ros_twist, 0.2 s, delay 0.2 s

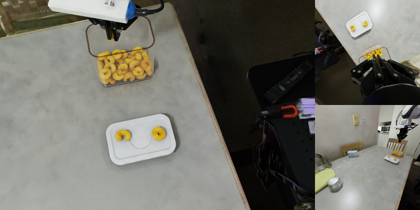R 520 -321 213, 0 7 -100, 86 -50 -4, 11. Camera 554 161 819, -12 -43 -90, -96 27 0

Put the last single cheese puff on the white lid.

twist: {linear: {x: 0.022, y: 0.122, z: -0.001}, angular: {x: -0.07, y: 0.00, z: -0.01}}
gripper: {position: 0.011}
